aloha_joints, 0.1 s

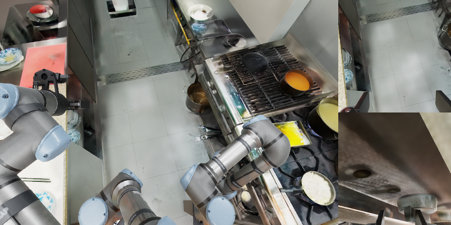R joints 36 -4 134 -260 -145 -22, 137 -583 -146, -44 -78 -44, -56 -15 82, 44. L joints -44 -54 -110 -87 71 41, 373 315 424, 46 -1 -89, 2 -100 2, 87. Camera 46 -31 1006, 46 -2 -89, 0 -100 2
[-0.768, -0.944, -1.917, -1.512, 1.233, 0.715, 0.99, 0.632, -0.077, 2.339, -4.530, -2.532, -0.381, 0.51]

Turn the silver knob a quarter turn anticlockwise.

[-0.768, -0.944, -1.917, -1.512, 1.233, 0.715, 0.99, 0.638, -0.082, 2.340, -4.523, -2.535, -0.375, 0.50]
